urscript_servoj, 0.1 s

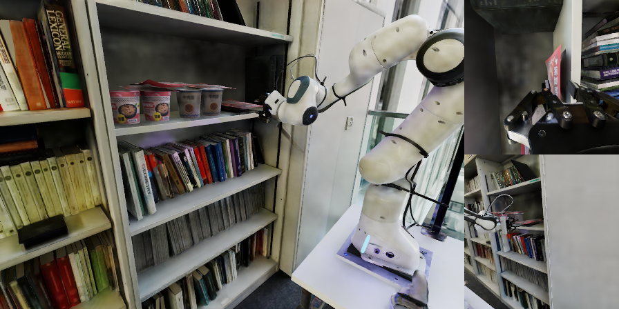R joints -15 -27 16 -144 -144 149 67, 576 -23 478, 95 -32 0, 0 -1 -100, 42. Camera -110 861 601, 66 -69 -31, -72 -69 1
servoj([-0.2573, -0.4775, 0.2768, -2.5180, -2.5214, 2.6081, 1.1756])
rq_move(133)

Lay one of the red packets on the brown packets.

servoj([-0.2503, -0.5591, 0.2393, -2.5916, -2.5601, 2.6293, 1.2072])
rq_move(195)
